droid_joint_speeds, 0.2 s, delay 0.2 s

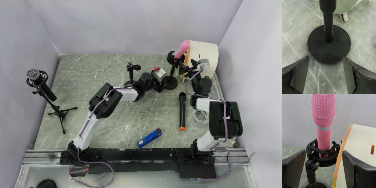R joints 0 91 36 72 -13 3, 452 -266 257, 93 23 28, 23 -97 1, 67. L joints -44 137 88 35 10 3, 450 -158 66, 58 -78 -23, -80 -59 0, 60. Camera -183 7 961, 52 -2 -86, -1 -100 2

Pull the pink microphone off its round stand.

[0.00, 0.00, -0.01, 0.01, -0.01, 0.00, 0.21, 0.02, 0.00, 0.01, -0.01, 0.02, 0.00, 0.29]
